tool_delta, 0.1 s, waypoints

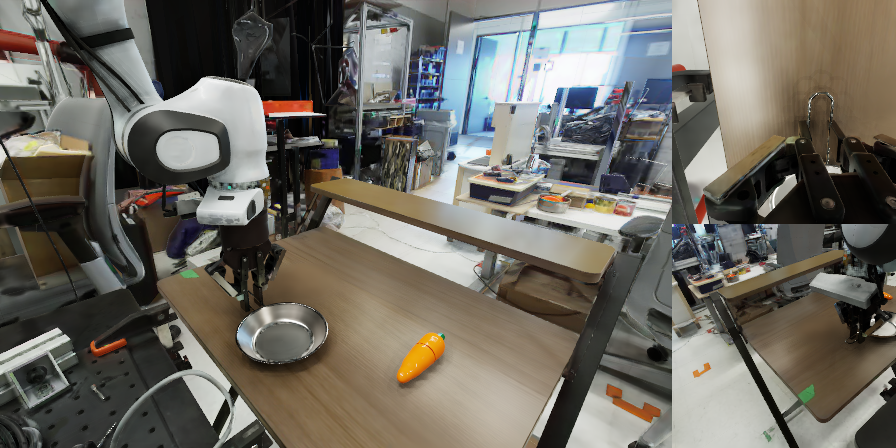R -141 332 474, 0 100 0, 74 0 67, 22. Camera 356, 0 37 93, 100 -1 0

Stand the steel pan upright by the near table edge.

R499499497500500499478
